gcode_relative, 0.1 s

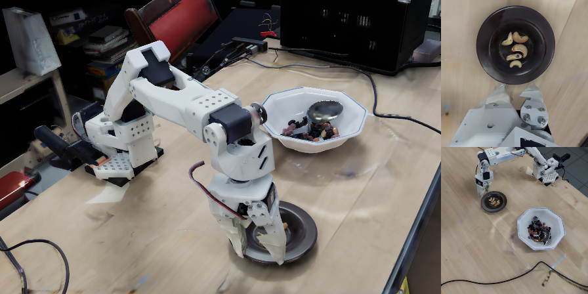R 271 -78 38, 12 -2 -99, 96 26 11, 37. Camera 464 -387 430, -49 66 -57, 83 56 -7

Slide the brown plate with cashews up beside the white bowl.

G91 G1 X2.0 Y-2.3 Z-1.5 A-0.2 B-0.2 C0.9 S36.1
